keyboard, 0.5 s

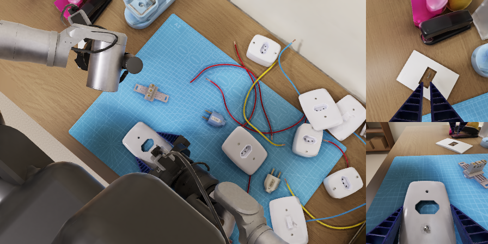R -91 1117 134, -69 44 58, 64 0 77, 84. L -225 1072 386, -27 86 43, 84 0 54, 14. Camera 1127, 0 98 18, 100 0 0

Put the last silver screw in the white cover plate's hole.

R> s1 i1 j1 x16 L> d30 r14 s53 k4 q1 l3 x1
